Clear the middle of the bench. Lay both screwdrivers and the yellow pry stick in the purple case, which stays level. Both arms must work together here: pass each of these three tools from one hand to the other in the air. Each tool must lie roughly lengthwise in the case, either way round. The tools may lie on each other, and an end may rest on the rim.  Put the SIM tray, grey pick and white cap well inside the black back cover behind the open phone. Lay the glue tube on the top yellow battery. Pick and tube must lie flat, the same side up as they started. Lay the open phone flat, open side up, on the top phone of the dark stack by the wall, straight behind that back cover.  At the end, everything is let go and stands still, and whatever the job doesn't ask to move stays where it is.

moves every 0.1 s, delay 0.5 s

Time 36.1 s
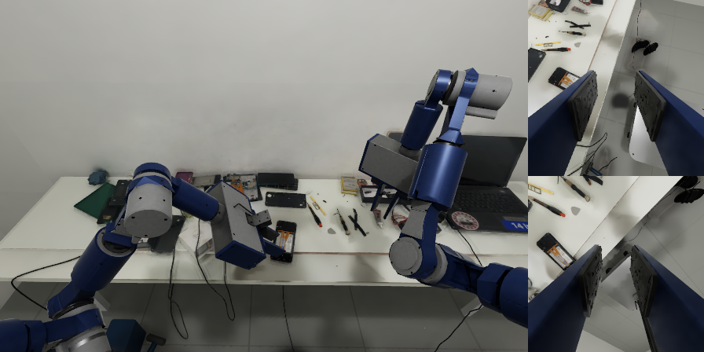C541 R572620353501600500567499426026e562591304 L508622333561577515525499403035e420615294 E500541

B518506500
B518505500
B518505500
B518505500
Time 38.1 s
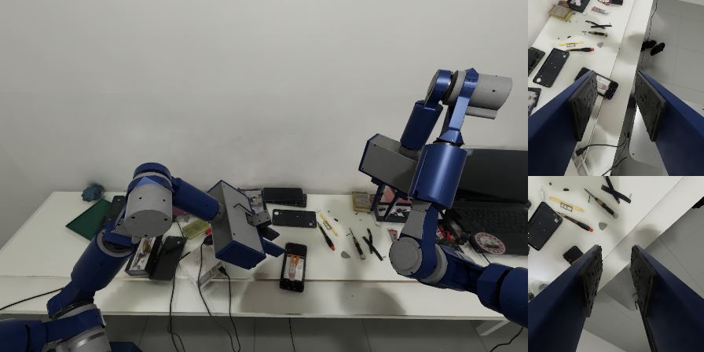C541 R573620352501600500567499426026e563591303 L508622331561577516526499403035e421615292 E500541

B518506500
B518505500
B518505500
B518505500
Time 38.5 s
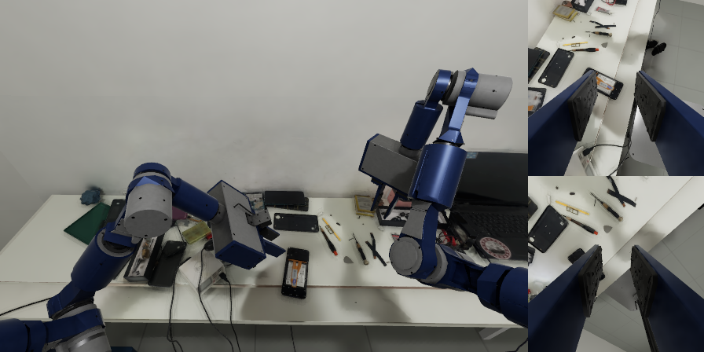C541 R572617354501600500567499426026e562588304 L507620333561577516525499403035e419613294 E500541

B518505500
B519506500
B519506500
B518506500
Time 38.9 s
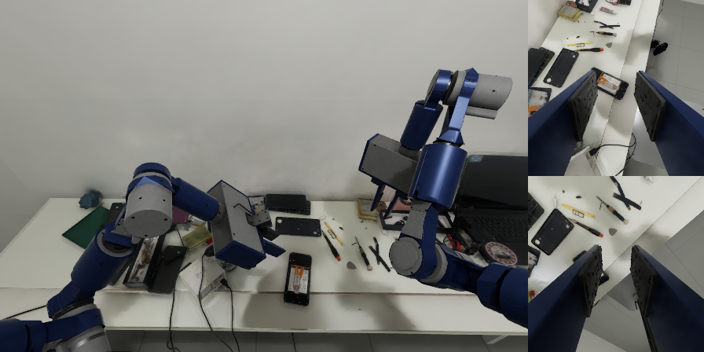C540 R571617354501600500567499426026e561588305 L506620333561577516526499403035e418613294 E500541

B518505500
B518505500
B518505500
B518505500
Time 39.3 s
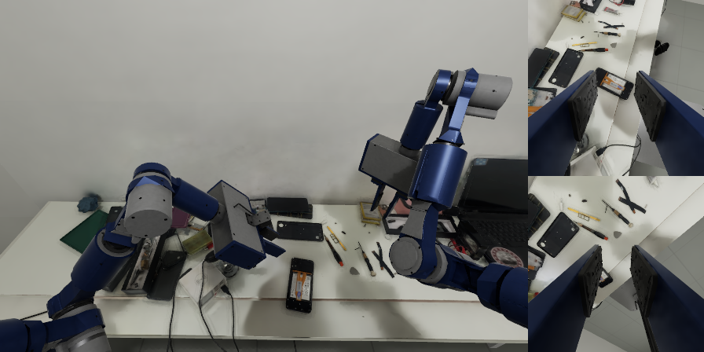C541 R571620352501600500567499426026e562591303 L507622331561577515525499403035e419615292 E500541

B518506500
B518506500
B518506500
B518505500
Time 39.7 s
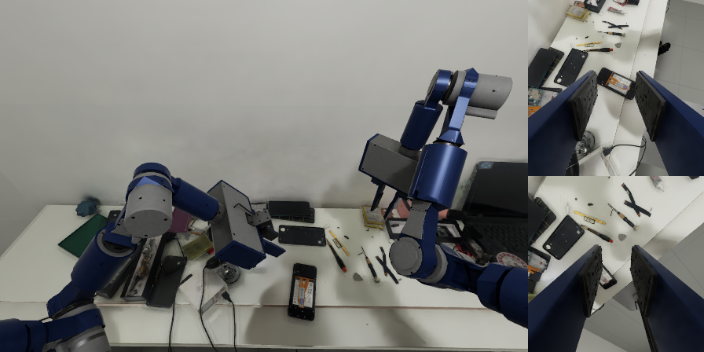C541 R574621351501600500567499426026e564592302 L510623331561577515525499403035e421616292 E500541

B518505500
B518505500
B518506500
B518506500
